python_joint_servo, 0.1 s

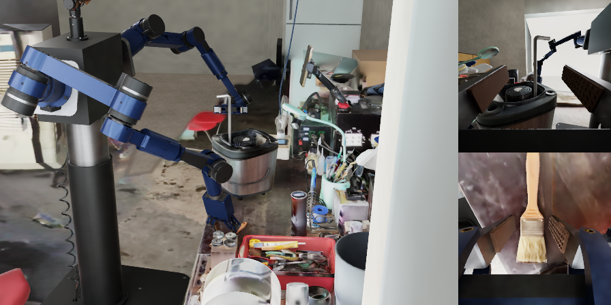R joints -22 71 -60 96 41 -26, 468 -93 21, 10 32 -94, 95 -30 0, 52. L joints 59 32 -56 140 106 146, 367 400 294, 20 -95 26, -98 -21 0, 74. Camera 857 -1698 969, -21 90 -37, 97 23 0
right.servo_j([-0.380, 1.241, -1.045, 1.675, 0.717, -0.446])
right.gripper.move(0.052)
left.servo_j([1.024, 0.550, -0.972, 2.445, 1.857, 2.547])
left.gripper.move(0.074)

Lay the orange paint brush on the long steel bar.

right.servo_j([-0.384, 1.247, -1.037, 1.674, 0.717, -0.449])
right.gripper.move(0.053)
left.gripper.move(0.075)
